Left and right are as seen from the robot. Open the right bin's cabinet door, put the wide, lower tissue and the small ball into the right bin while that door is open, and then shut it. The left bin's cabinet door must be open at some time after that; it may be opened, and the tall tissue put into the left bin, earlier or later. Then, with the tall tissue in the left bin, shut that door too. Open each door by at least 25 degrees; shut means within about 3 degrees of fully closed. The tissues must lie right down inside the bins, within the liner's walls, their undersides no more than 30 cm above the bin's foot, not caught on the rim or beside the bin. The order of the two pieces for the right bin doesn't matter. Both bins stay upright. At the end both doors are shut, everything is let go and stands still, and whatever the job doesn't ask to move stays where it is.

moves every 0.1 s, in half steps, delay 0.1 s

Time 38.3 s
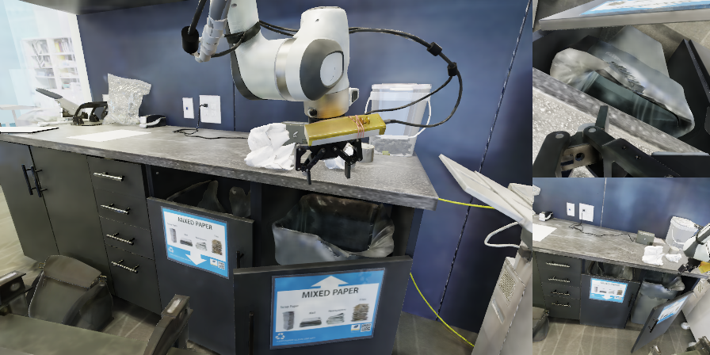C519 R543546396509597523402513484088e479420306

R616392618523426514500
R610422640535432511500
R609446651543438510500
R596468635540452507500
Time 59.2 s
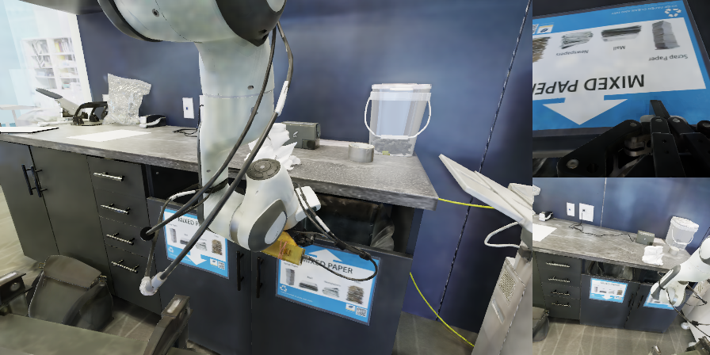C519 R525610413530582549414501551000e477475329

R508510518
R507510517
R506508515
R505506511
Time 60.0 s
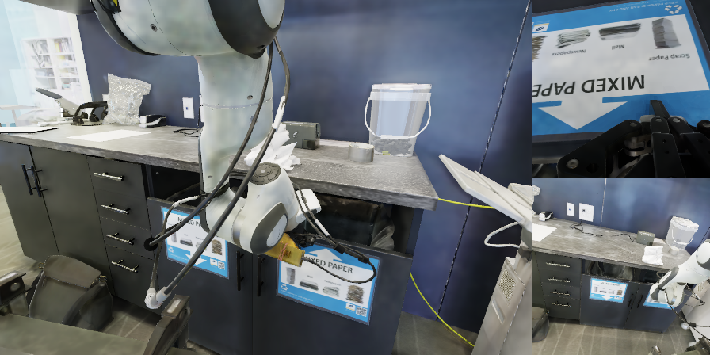C519 R526612416531581550415500553000e477478329

hold
hold
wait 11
R475500482496494502540
R452502469493488503540
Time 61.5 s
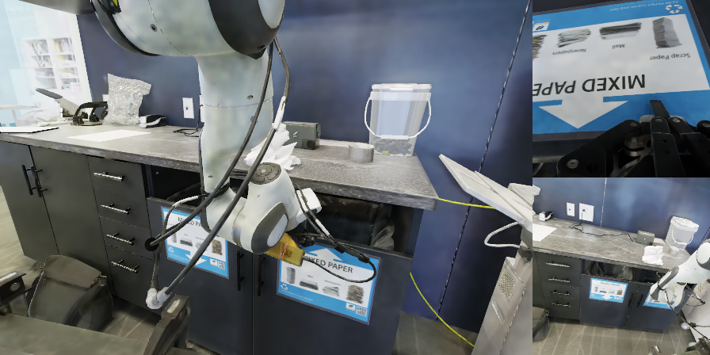C519 R526612415531581550415500553002e476478329

R404508459488478507540
R365510456484470509538
R337516481484468509529
R324520506483470507520
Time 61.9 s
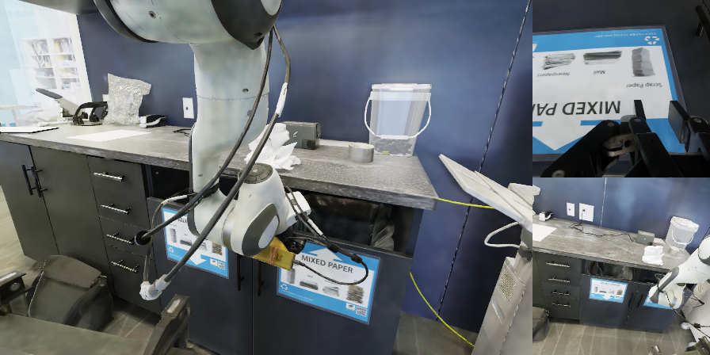C519 R507616410520586546409499541043e472474331

R321526534483474505511
R322532551482476503500
R360544565486482502500
R401556578489486500500
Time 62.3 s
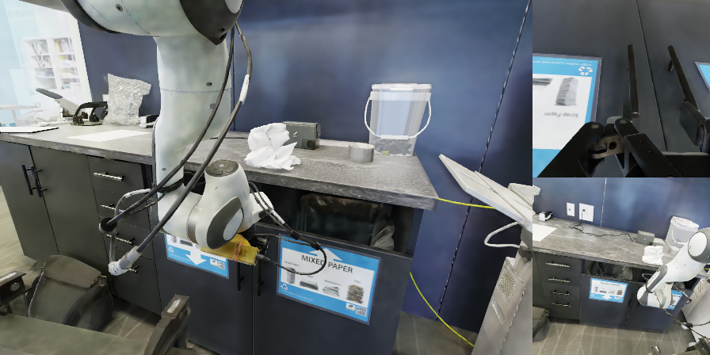C519 R480620416511591539405499530050e461475335

R459576585493492499500
R500596590496496500500
R521598584
R527592578
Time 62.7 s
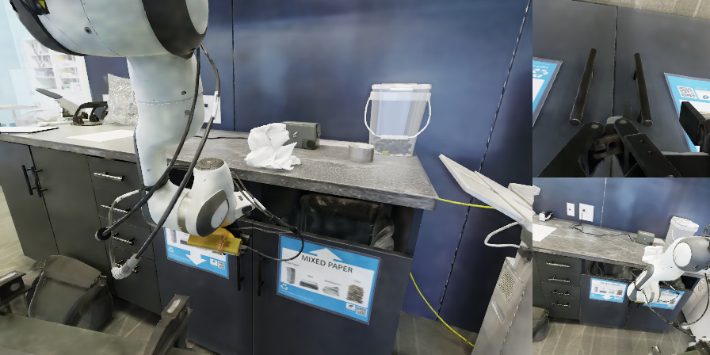C519 R476627424509594533404500527050e454482335

R516570558506500498500
R506548543508500499500
R498530531508500499500
R495520524506500499500
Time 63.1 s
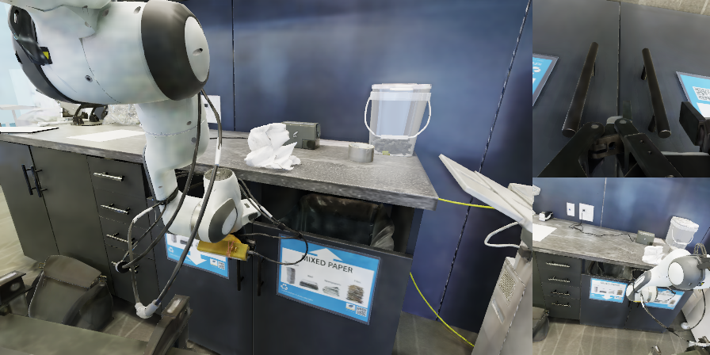C519 R479634430510593534404500527050e454493333

R496516517
R497514514
R497512512
R498506512
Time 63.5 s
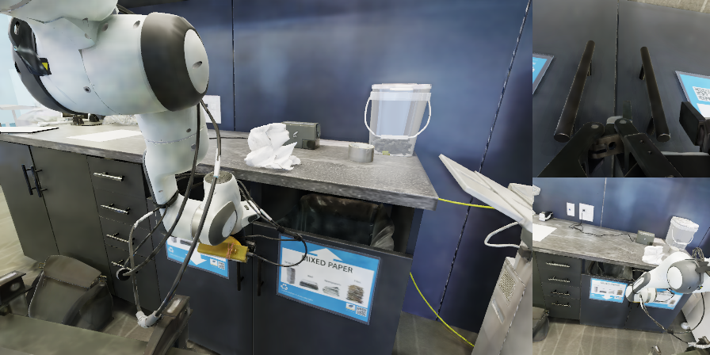C519 R478636430509593535404500527050e453497332

R500500511
R501496508
R502494506
R503494501
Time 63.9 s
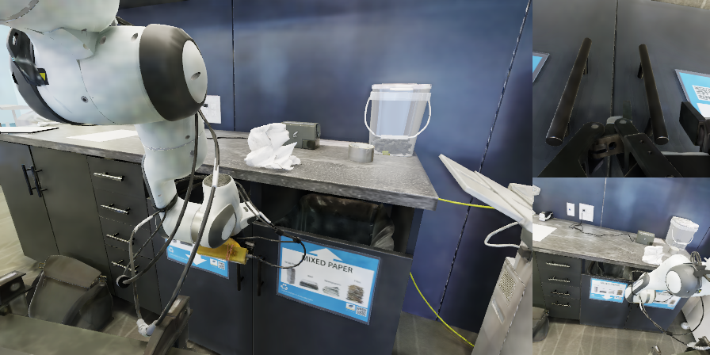C519 R478636432510593536404500527050e453499332

hold
R500498496
R500498496
R500498496
R500498496
R500498496
R500498496
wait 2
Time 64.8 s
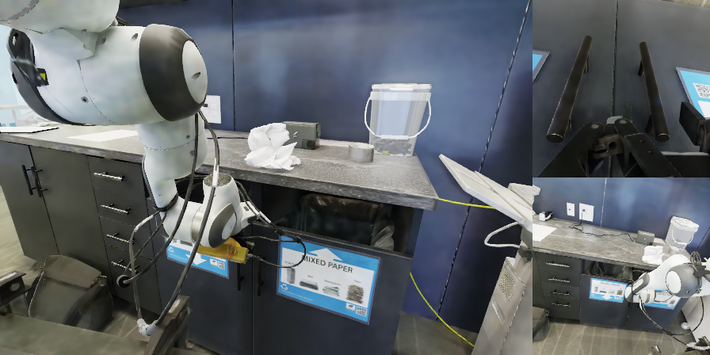C519 R478636432510593536404500527050e453499332

hold
R500496500
R500496500
R500496500
hold
